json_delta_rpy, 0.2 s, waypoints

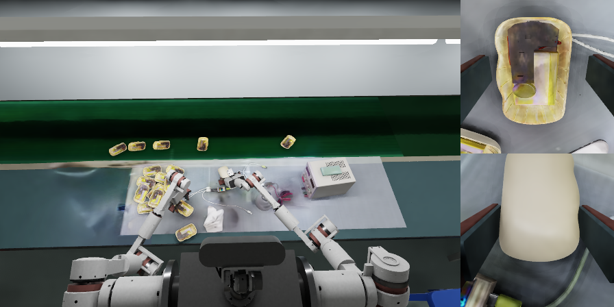R 623 11 19, 57 24 -79, 39 -92 0, 59. L 464 240 27, 0 -1 -100, 80 -59 1, 72. Camera -82 35 1338, 54 -3 -84, -3 -100 2

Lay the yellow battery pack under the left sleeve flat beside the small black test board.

{"right": {"position": {"x": 0.0, "y": 0.0, "z": -5.0}, "rotation": {"roll": -0.1, "pitch": 0.4, "yaw": 0.0}, "grip": 0.51}, "left": {"position": {"x": -1.1, "y": 0.5, "z": -9.0}, "rotation": {"roll": 0.3, "pitch": 0.2, "yaw": -0.2}, "grip": 0.93}}
